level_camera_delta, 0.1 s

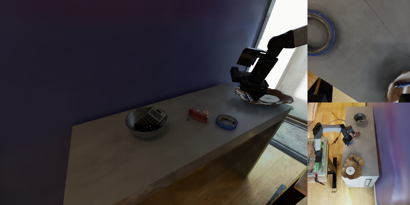R 483 300 529, 1 97 25, 30 -24 92, 33. Camera 431, -2 51 86, 100 3 0

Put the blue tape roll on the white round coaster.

R441497448478524497501
